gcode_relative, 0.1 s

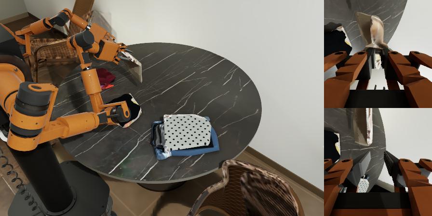R 563 -22 365, 83 9 -56, 56 -8 82, 32. L 638 156 296, 53 -61 -59, 71 -6 70, 9. Camera -84 -955 1053, 50 54 -68, 73 -68 0

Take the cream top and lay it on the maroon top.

T1 G91 G1 X-2.1 Y-3.5 Z1.1 A0.0 B0.0 C0.0 S33.8
T2 G91 G1 X-0.8 Y5.4 Z-0.8 A0.3 B-0.2 C0.0 S0.0
